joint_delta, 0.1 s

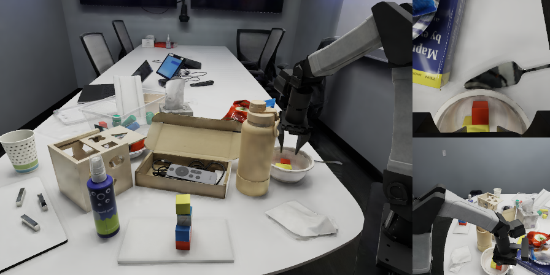R joints -31 107 71 -42 8 35, 300 -178 77, 12 -23 -97, -92 -40 -2, 42. Camera 111 554 458, 51 -74 -44, -82 -58 3

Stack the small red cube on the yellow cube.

R503527481541502505499
